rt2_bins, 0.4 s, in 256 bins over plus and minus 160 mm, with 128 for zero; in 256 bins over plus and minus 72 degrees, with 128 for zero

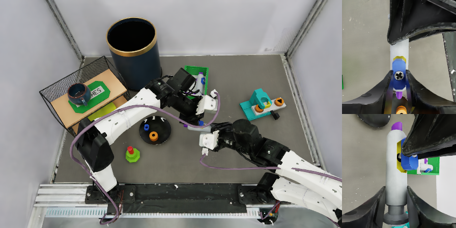R 208 -95 184, 52 71 -48, 72 -6 70, 32. L 226 -45 211, -16 -71 -68, -98 20 2, 20. Camera -157 31 965, 48 3 -87, 1 -100 -3

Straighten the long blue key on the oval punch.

0 128 128 128 128 128 128 255 128 128 128 128 128 128 255
